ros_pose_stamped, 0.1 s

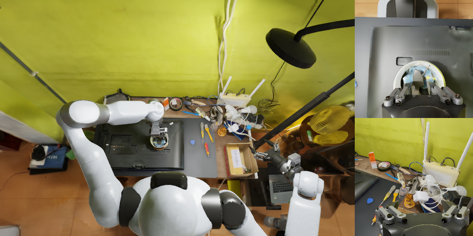R 301 -435 277, 75 33 -58, 41 -91 2, 90. L 365 87 120, -17 -1 -99, -5 100 0, 31. Camera 8 -16 1235, 41 -1 -91, 1 -100 1
right_pose: {position: {x: 0.3010, y: -0.4352, z: 0.2774}, orientation: {x: -0.867, y: -0.192, z: -0.451, w: 0.090}}
right_gripper: {position: 0.0898}
left_pose: {position: {x: 0.3646, y: 0.0868, z: 0.1196}, orientation: {x: 0.025, y: -0.996, z: 0.003, w: 0.086}}
left_gripper: {position: 0.0310}

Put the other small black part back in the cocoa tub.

left_pose: {position: {x: 0.3672, y: 0.0929, z: 0.1496}, orientation: {x: 0.024, y: -0.996, z: 0.004, w: 0.084}}
